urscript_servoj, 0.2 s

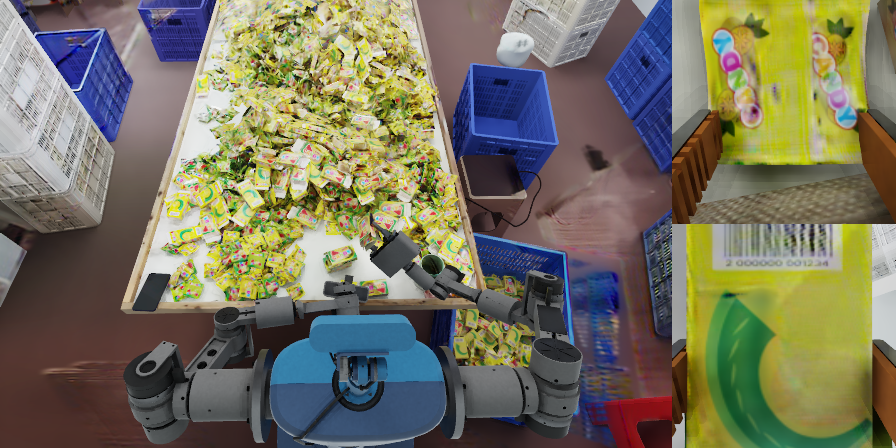R joints -42 66 -59 51 -57 131, 490 -72 232, 54 75 39, -21 57 -79, 55. L joints 29 110 -61 -43 79 -73, 373 -6 22, 34 -6 -94, -19 -98 0, 48. Camera -123 40 1238, 54 -1 -84, -1 -100 0
servoj([-0.7266, 1.1436, -1.0367, 0.8940, -0.9884, 2.2936]) # right
rq_move(48) # right
servoj([0.4986, 1.9139, -1.0562, -0.7441, 1.3787, -1.2753]) # left
rq_move(77) # left

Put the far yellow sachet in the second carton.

servoj([-0.7221, 1.1450, -1.0364, 0.8871, -0.9944, 2.2981]) # right
rq_move(59) # right
servoj([0.3869, 1.8309, -1.2047, -0.8516, 1.3889, -1.3029]) # left
rq_move(90) # left
